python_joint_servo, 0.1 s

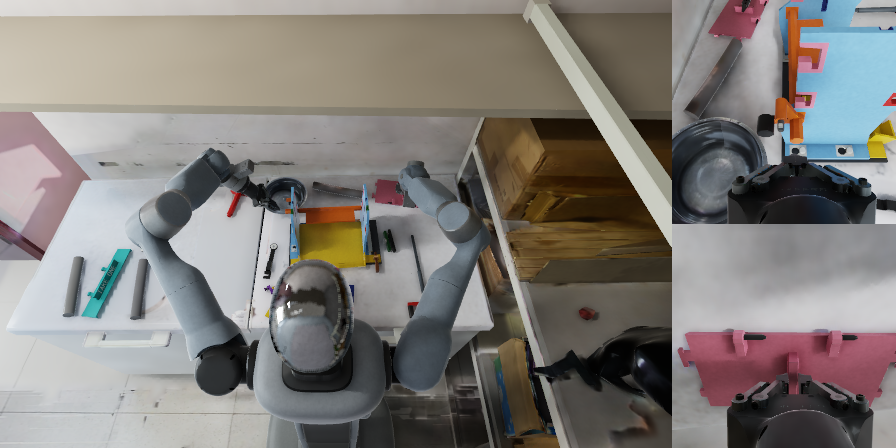R joints 41 63 -107 52 -33 32 -21, 767 -319 19, 49 -7 -87, 15 99 0, 12. L joints 118 62 -51 -62 -87 -8 66, 599 184 136, 3 -56 -83, -100 -4 -1, 0. Camera -174 -43 1177, 56 1 -83, 1 -100 -1
right.servo_j([0.712, 1.100, -1.862, 0.899, -0.568, 0.556, -0.369])
right.gripper.move(0.012)
left.servo_j([2.055, 1.081, -0.892, -1.085, -1.525, -0.137, 1.145])
left.gripper.move(0.000)

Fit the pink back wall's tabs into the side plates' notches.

right.servo_j([0.731, 1.096, -1.863, 0.910, -0.562, 0.567, -0.377])
right.gripper.move(0.000)
